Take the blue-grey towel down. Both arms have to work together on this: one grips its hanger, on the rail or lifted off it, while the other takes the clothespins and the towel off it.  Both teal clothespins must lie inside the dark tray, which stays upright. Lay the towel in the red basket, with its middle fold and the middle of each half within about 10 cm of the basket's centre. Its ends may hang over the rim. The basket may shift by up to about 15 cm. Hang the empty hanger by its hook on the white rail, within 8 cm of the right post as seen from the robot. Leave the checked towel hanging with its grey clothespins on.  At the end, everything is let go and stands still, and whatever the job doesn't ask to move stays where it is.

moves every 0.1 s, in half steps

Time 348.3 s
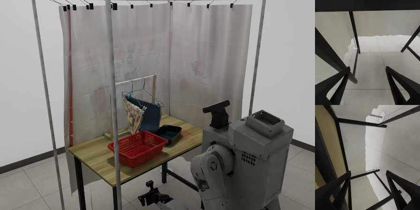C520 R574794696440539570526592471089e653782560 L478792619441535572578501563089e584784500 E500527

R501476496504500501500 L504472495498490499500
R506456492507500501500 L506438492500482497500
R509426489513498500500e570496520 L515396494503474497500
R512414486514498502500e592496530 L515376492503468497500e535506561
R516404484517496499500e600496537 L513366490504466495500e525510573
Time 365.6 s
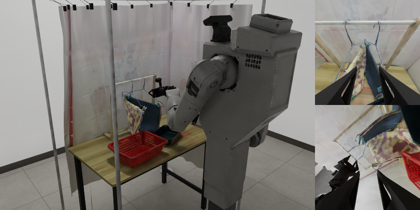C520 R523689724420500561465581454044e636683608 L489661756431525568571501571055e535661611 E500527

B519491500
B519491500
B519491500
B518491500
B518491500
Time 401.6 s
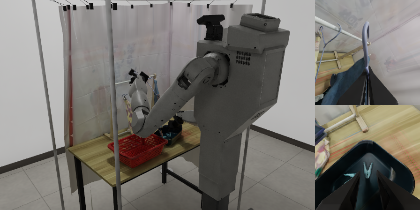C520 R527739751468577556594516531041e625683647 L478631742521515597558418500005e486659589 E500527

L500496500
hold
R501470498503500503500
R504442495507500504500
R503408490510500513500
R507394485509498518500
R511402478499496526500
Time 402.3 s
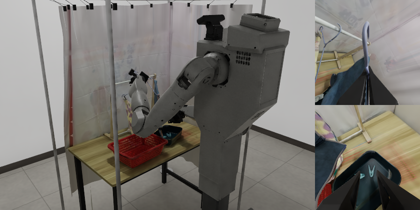C520 R527721749460570559591524533041e629683644 L478631742521515597558418500005e486659589 E500527

R509410476491494532500
R509418476490496533500 L500496500
R505424475489494532500
R500428472486494532500e527496484
R501424474486494532500e526496488
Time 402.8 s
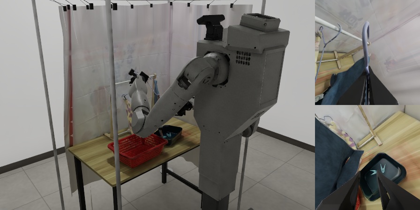C520 R528701744437560549577554533041e635684638 L478631742521515597558418500005e486659589 E500527

R501416477487492531500
R504414483485492530500
R494406485481490529500
R486398480478488529500e498496524
R479390485477486525500e495494546 L500496500
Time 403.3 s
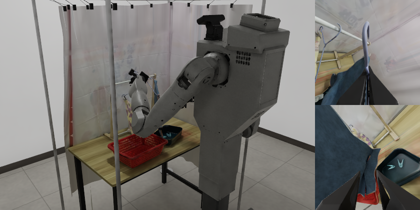C520 R527680738419549532557578526041e634683639 L478631742521515597558418500005e486659589 E500527

R484380500480484520500
R484376513479486516500
R469374500476482516505e466486584
R460372495477480518506e494478610
R475374508477478512500e531466644
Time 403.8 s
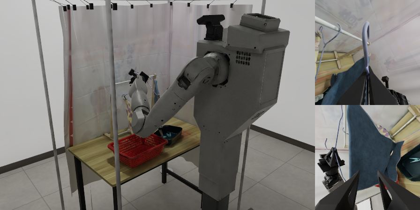C520 R521653737409541509542589515046e629681656 L478631742521515597558418500005e486659589 E500527

R489390519481484507500e553456649
R487402515484486507500e559448641
R492442506489490504500e543462591
R501474508e525476548
R504494508
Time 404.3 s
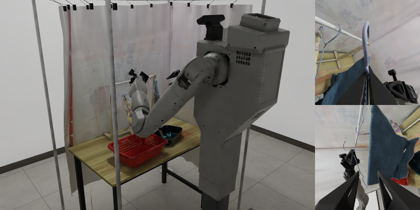C520 R519637740407537498536593510047e637674678 L478631742521515597558418500005e486659589 E500527

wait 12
R500496500
R500496500
R500496500
R500496500
R500496500
hold
R500496500
hold
hold
R500496500
R482506500498502499500
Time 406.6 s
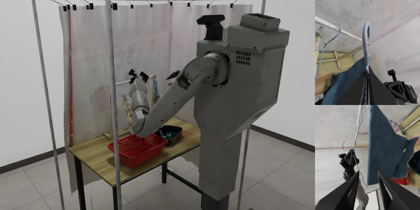C520 R519638739407537498537593509047e637675677 L478631742521515597558418500005e486659589 E500527

R463516500497504497500
R443524502496506499505e498486524
R436518504496506502505e502480538
R467512514 L500496500
R476506522
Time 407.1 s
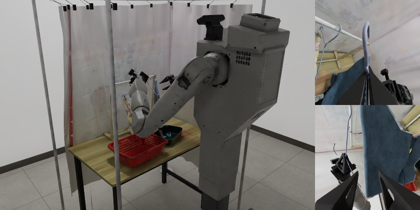C520 R507645738408539499539592504051e635673680 L478631742521515597558418500005e486659589 E500527

R467508509500502500500e490486521
R466506503e495486522
R475502505
R483498514
R479500509
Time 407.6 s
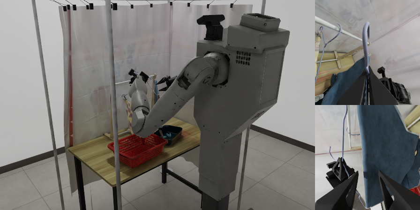C520 R500648740408539500539592504051e632672683 L478631742521515597558418500005e486659589 E500527

R480500502
R486496501e498490512
R489496504e502490513
R491496508
R491498508
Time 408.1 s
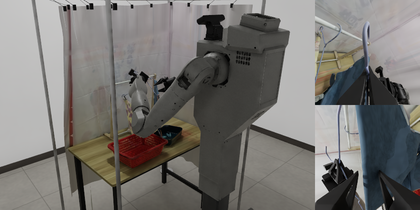C520 R496650739408539500539592503051e630671684 L478631742521515597558418500005e486659589 E500527

R489496507
R492494504502502501460
R496492502500502500460
R499492502500500500464
R500496503501500498484 L502494501
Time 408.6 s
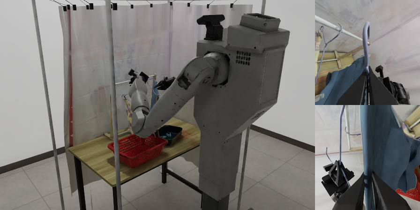C520 R495650740408539501539592504016e629671684 L477632742521516597558418501005e486659589 E500527

R500494503502500501485 L502494501
R500496503500500500485 L502494501
R500496503500500500485 L500494500
R500496503 L500494500
R500496503 L500496500
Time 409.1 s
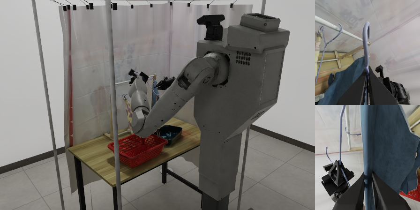C520 R495650740408539501539592504016e629671685 L477631742521515597558418501005e486659589 E500527

L502494501
L502494501
L500496500
L500496500
L500496500
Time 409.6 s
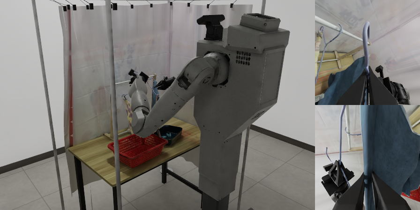C520 R495649740408539501539592505016e629671685 L477631742521515597558418500005e486659589 E500527

L500496500
L502496501
L501496498
L500496500
L500496500
L501496498
L500496500
L500496500
L503496500
L500496500
L500496500
L500496500
hold
L500496500
L500496500
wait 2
L500496500
L500496500
L500496500
R503492500 L498500499
R506486500 L496504499
R508482499 L494506498
R511480499 L491510498
R508484499 L491512498
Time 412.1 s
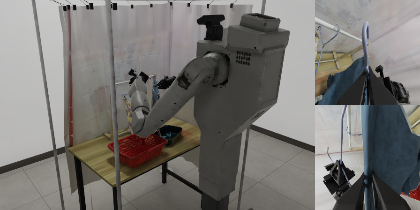C520 R496648740408539501539592504015e629671685 L478631742522513597557418498005e486659589 E500527

R508484499 L491518498
R508480499 L487520497
R510478501 L484522497
R512478502e517488514 L484522497
R513478500e520488517 L483526496495496503496
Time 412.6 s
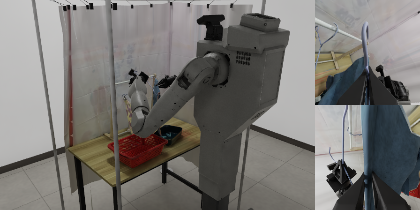C520 R497646740408539500539592503015e631670686 L478630742524511596557418496005e486659588 E500527

R513476503 L480528496495496503496
R512476502 L476528498493494502496
R508476499 L479528498493494502496
R507478498 L481524497493494502496
R504482498 L480524499493494502496
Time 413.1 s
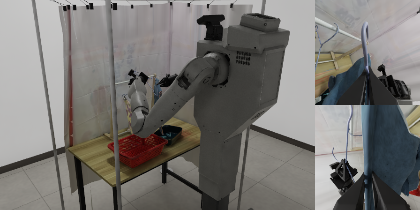C520 R499645740409541501541591503015e633669688 L478631742525510596556418494005e485659588 E500527

R501484498 L480526499493494502496
R501484498 L480524499493494502496
R501484498 L481524497493494502496
R500484497 L491516498
R500488494
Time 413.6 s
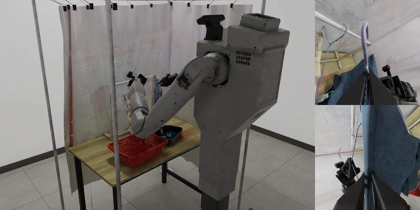C520 R500643741408540501540592503015e633669688 L475635741522514597557418499005e485660587 E500527

R498492496 L503496500
R500494497 L503498500
R500496500
R500496500 L502496501
R500496500 L500496500
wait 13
R517472504499502507490 L493506499
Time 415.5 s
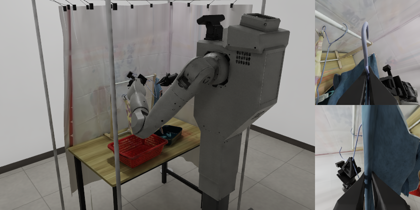C520 R500642740408539501539592504014e633669688 L475635741522514597557418499005e486660587 E500527

R535448508498502514490 L484516497500500503496
R536454510500502513490 L484516497
R538464511501504511490 L483518496
R539458509500504516490 L484518494
R542454509500502518490 L484520494
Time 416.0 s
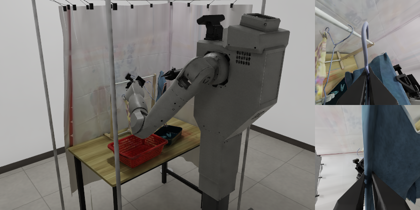C520 R508630743404526503526596503014e638670687 L472638741522513597558419498005e485659586 E500527

R545454512500504518490 L482520493
R546452510499506517490 L482520493
R542450506500504516490 L484520494
R542450506500506516490e498512472 L484520494
R545450506500508516490e491516464 L483522496
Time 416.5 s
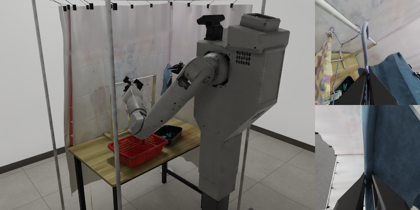C520 R521614748401509509510599504014e642671684 L468644740522514597558419498005e484659584 E500527

R538452501499508517490 L484520494
R532456493498506514490 L484520494
R534458497500508513490 L485516496
R533458501501508511490e485510474 L485514496
R523470498499506507490e478510476 L490510497
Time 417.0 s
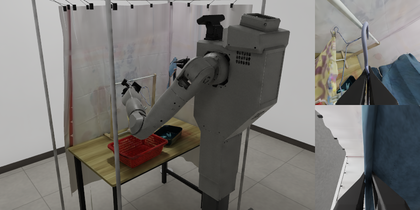C520 R530604748401497516498600504014e641674678 L464648739521514597558419499005e484659583 E500527

R511482496498504506490 L493506496
R510486498499504504490 L494506498
R512486502 L494506498
R512484502500504503490 L494504498
R510488501500504503490e486504486 L494504498
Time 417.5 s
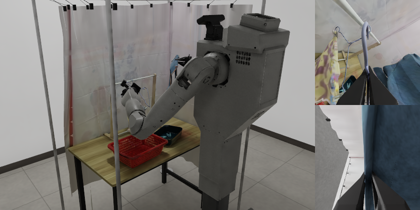C520 R533599748402494518495600505014e639675677 L463650738521514597558419499005e484659583 E500527

R510488501499504504490e483504483 L494504498
R508490499 L494504498
R507490498500502503490 L495502496
R507492501 L497502497
R503496500
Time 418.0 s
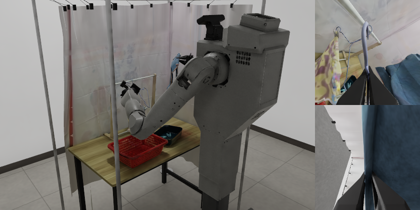C520 R535596748402491519492600505014e637675675 L463651738521514597558419499005e484659582 E500527

hold
hold
hold
hold
hold
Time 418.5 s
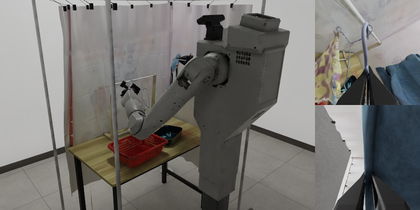C520 R535596748402491519491600504014e638676674 L462651738521514597558419499005e484659582 E500527

L498496499
L498496499
L500496500
L500496500
L500496500
L500496500
L500496500
L500496500
L500496500
hold
hold
hold
hold
L500496500
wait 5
R505498497 L509494511501500508496
R512500492 L519492521499498517496
R519502487 L534486534500496528496
R521502484 L538474542503496534496
R523502482 L545464549504498535496
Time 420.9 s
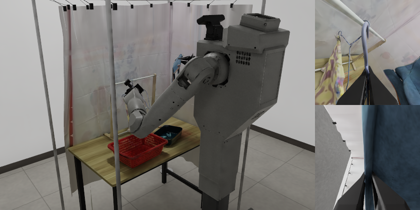C520 R538597746403491521492600505014e640676672 L466653742515519597572431503005e483658584 E500527

R523502482 L547466550502496535496
R523502482 L545468549502494535496
R524502481 L545468549503496534496e514494543
R520500483 L544472550503496534496e515494547
R511498483 L549476554503494534496
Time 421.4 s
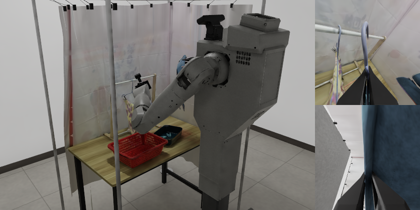C520 R545599743403493521494600505014e639679665 L477649755502522597592460507005e485657595 E500527

R502496488 L548478558500492534496
R500492494 L544478563499490533496
R498490499 L538482569498488530496
R500492500 L536486572498486527496
R500492497 L529488556500490518496
